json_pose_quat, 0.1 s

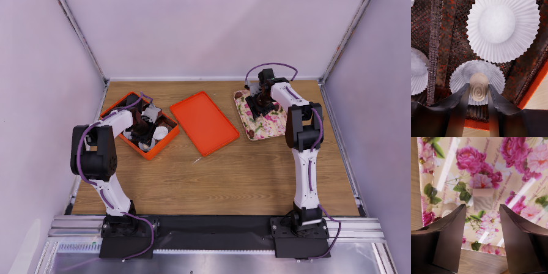R 496 -212 37, 30 17 -94, 49 -87 0, 46. L 349 288 45, 28 -15 -95, -43 -90 1, 25. Camera -192 11 952, 53 2 -85, 1 -100 -2
{"right": {"position": [0.496, -0.212, 0.037], "rotation": [0.043, -0.953, -0.250, -0.168], "gripper": 0.046}, "left": {"position": [0.349, 0.288, 0.045], "rotation": [0.041, 0.963, -0.217, 0.155], "gripper": 0.025}}

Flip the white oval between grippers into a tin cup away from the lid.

{"right": {"position": [0.499, -0.211, 0.024], "rotation": [0.043, -0.954, -0.242, -0.172]}, "left": {"position": [0.354, 0.288, 0.030], "rotation": [0.038, 0.961, -0.213, 0.169], "gripper": 0.018}}
